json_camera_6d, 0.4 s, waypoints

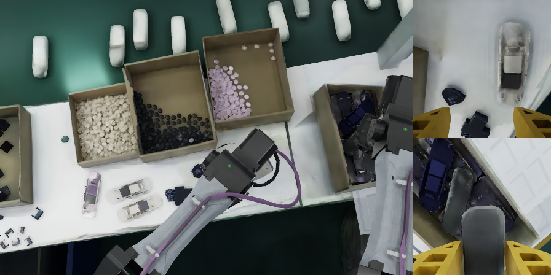R 343 9 968, 27 5 96, 85 45 -26, 30. L 34 90 1043, -5 9 99, 47 88 -6, 46. Camera 1107, 0 -24 -97
{"right": {"position": [0.343, 0.009, 0.968], "rotation": [0.450, -0.890, -0.075, 0.852, 0.453, -0.261], "gripper": 0.030}, "left": {"position": [0.034, 0.090, 1.043], "rotation": [0.879, -0.470, 0.082, 0.475, 0.878, -0.058], "gripper": 0.046}}

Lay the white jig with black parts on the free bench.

{"right": {"position": [0.350, 0.021, 0.981], "rotation": [0.565, -0.821, -0.081, 0.773, 0.561, -0.297], "gripper": 0.019}, "left": {"position": [0.053, 0.112, 1.056], "rotation": [0.874, -0.469, 0.125, 0.485, 0.856, -0.180], "gripper": 0.046}}
